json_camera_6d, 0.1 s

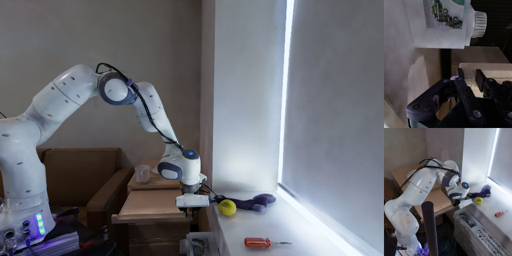R -11 414 1015, -3 89 45, -100 -1 -5, 27. Camera 527, 0 -99 -12
{"arm": {"position": [-0.011, 0.414, 1.015], "rotation": [0.046, 0.446, -0.894, -0.999, -0.006, -0.054], "gripper": 0.027}}

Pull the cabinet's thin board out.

{"arm": {"position": [-0.014, 0.415, 1.007], "rotation": [0.046, 0.447, -0.893, -0.999, 0.003, -0.050], "gripper": 0.006}}
